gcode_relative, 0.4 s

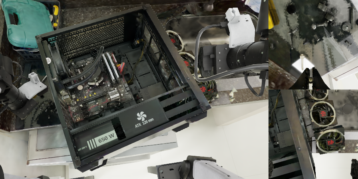R 271 -273 317, 48 -1 -88, -1 -100 0, 94. L 285 302 54, -2 5 -100, -67 -74 -3, 7. Camera 54 -1 725, 37 -11 -92, -14 -99 7

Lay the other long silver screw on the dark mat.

T2 G91 G1 X1.0 Y-1.6 Z-15.5 A-0.3 B1.4 C-0.1 S3.9
